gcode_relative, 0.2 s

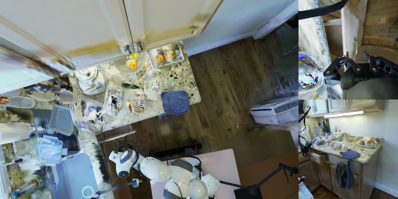R 371 517 -47, 48 13 -87, -87 -9 -49, 60. Camera 549 229 1424, 8 -2 -100, -21 -98 0

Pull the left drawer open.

G91 G1 X22.7 Y-13.4 Z10.9 A-0.4 B3.3 C-0.2 S59.8
